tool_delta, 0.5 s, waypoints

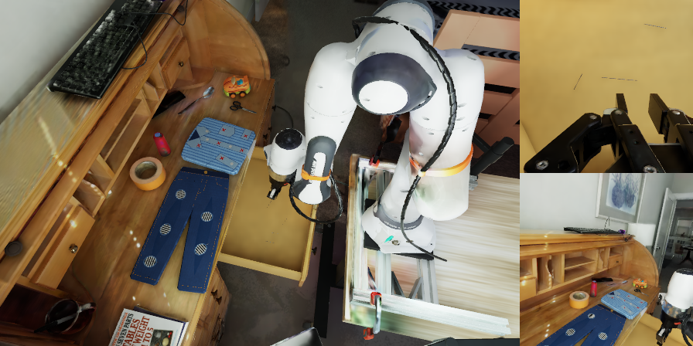R 60 963 526, -5 100 8, -44 6 -90, 29. Camera 1109, 0 85 53, 100 0 0

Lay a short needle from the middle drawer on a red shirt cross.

R476422598496512558501
